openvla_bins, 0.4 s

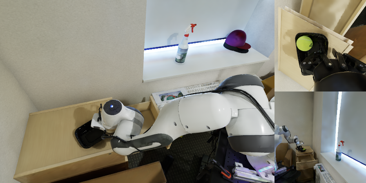R -152 244 864, -16 54 83, 61 72 -35, 47. Camera 822, 1 -70 -71

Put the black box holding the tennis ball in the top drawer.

128 129 129 128 127 128 1
